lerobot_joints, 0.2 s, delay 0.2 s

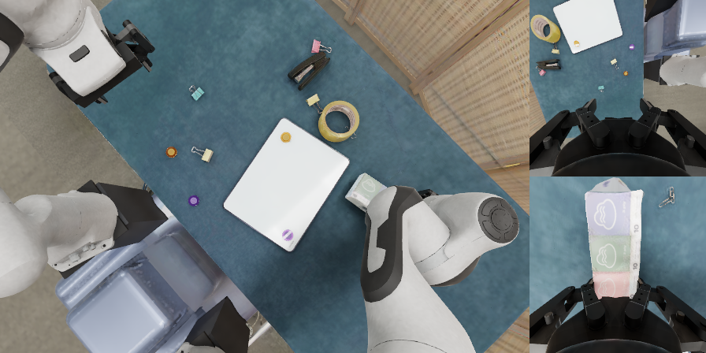R joints -3 34 4 -107 -3 141 30, 636 -249 44, -1 0 -100, -96 -30 1, 66. L joints 2 -43 5 -150 4 108 50, 324 298 332, 0 1 -100, -100 1 0, 85. Camera 376 -20 841, 7 8 -99, 78 -62 0
{"right_j1.pos": -3.4, "right_j2.pos": 34.4, "right_j3.pos": 3.6, "right_j4.pos": -106.9, "right_j5.pos": -3.1, "right_j6.pos": 140.8, "right_j7.pos": 29.9, "right_grip.pos": 78, "left_j1.pos": 2.5, "left_j2.pos": -42.5, "left_j3.pos": 4.8, "left_j4.pos": -149.8, "left_j5.pos": 3.9, "left_j6.pos": 107.5, "left_j7.pos": 50.5, "left_grip.pos": 100}

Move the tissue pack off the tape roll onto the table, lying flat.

{"right_j1.pos": -4.0, "right_j2.pos": 36.3, "right_j3.pos": 4.1, "right_j4.pos": -106.4, "right_j5.pos": -3.7, "right_j6.pos": 142.4, "right_j7.pos": 27.9, "right_grip.pos": 30, "left_j1.pos": 2.5, "left_j2.pos": -42.5, "left_j3.pos": 4.8, "left_j4.pos": -149.8, "left_j5.pos": 3.9, "left_j6.pos": 107.5, "left_j7.pos": 50.5, "left_grip.pos": 100}
